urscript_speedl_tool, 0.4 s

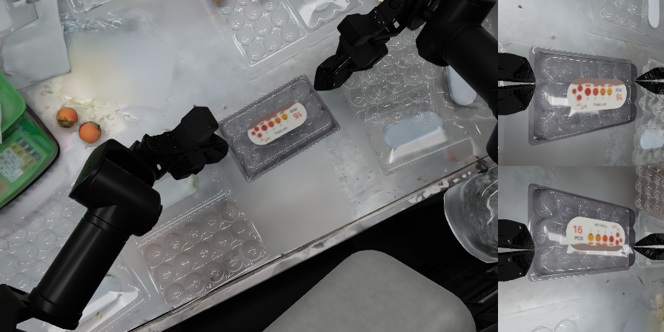R 152 977 377, -53 79 -32, -52 0 85, 0. L -54 980 245, 53 79 31, 52 -1 -86, 0. Camera 1025, 0 98 20, 100 0 0

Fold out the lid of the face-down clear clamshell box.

speedl(in_tool([0.016, -0.001, 0.011, -0.03, 0.00, -0.01]), a=5) # right
rq_move(255) # right
speedl(in_tool([0.017, -0.003, 0.012, 0.03, -0.01, 0.01]), a=5) # left
rq_move(255) # left
